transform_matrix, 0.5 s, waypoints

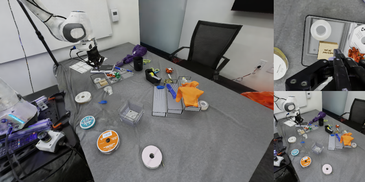R 475 89 118, 2 0 -100, 100 3 2, 2. Camera 308 -656 537, 40 62 -68, 81 -58 -6
matrix: -0.032 0.999 0.017 0.475 0.999 0.032 -0.002 0.089 -0.002 0.017 -1.000 0.118; gripper: 0.002

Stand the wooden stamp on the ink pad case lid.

matrix: 0.070 0.991 0.110 0.467 0.998 -0.070 -0.010 0.060 -0.002 0.111 -0.994 0.077; gripper: 0.058
